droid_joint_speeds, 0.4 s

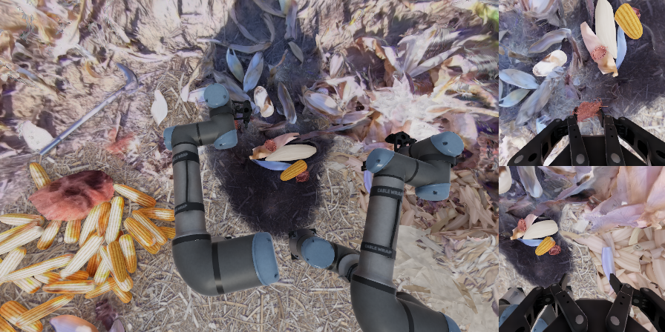R joints -114 -81 -106 -91 97 -15, 311 -458 253, -8 16 -98, -17 -98 -14, 87. L joints -84 -99 -98 -68 81 102, 576 94 198, 8 -14 -99, -99 11 -10, 43. Camera 214 93 1144, 17 -6 -98, -8 -100 4

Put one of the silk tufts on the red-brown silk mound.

[0.00, 0.00, 0.00, 0.00, 0.00, 0.00, 0.00, 0.48, -0.24, 0.39, -0.30, 0.22, -0.39, 0.95]
